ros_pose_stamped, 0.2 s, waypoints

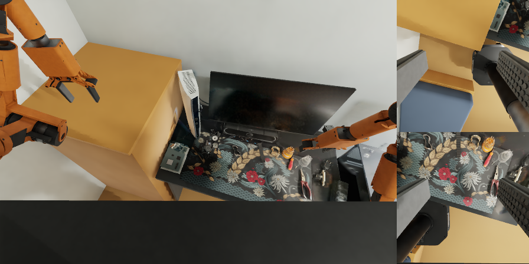R 374 -399 429, 25 1 -97, 0 -100 -1, 71. L 459 362 600, -1 -1 -100, 0 -100 1, 73. Base. Camera 56 -1 1039, 54 1 -84, 1 -100 -1
right_pose: {position: {x: 0.3737, y: -0.3992, z: 0.4287}, orientation: {x: -0.992, y: 0.002, z: -0.128, w: 0.004}}
right_gripper: {position: 0.0714}
left_pose: {position: {x: 0.4590, y: 0.3618, z: 0.5998}, orientation: {x: 1.000, y: -0.002, z: -0.005, w: 0.004}}
left_gripper: {position: 0.0726}
base: {forward: 0.0000, left: 0.0000, turn_left: 0.000}

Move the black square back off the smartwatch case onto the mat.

right_pose: {position: {x: 0.3735, y: -0.3991, z: 0.4286}, orientation: {x: -0.992, y: 0.002, z: -0.128, w: 0.004}}
left_pose: {position: {x: 0.4590, y: 0.3618, z: 0.5998}, orientation: {x: 1.000, y: -0.002, z: -0.004, w: 0.004}}
base: {forward: 0.0075, left: -0.0002, turn_left: 0.019}
